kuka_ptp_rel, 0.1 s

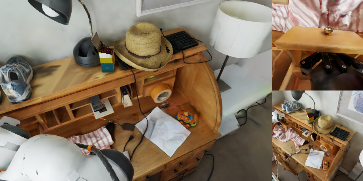R joints 28 45 14 -77 -31 139 45, 660 492 191, 38 8 -92, -20 98 0, 8. Camera 117 89 993, 64 -21 -74, -32 -95 -1

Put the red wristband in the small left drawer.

PTP_REL {A1 0.04, A2 -0.02, A3 -0.01, A4 -0.04, A5 -0.08, A6 -0.07, A7 0.18}
GRIP(0.0)
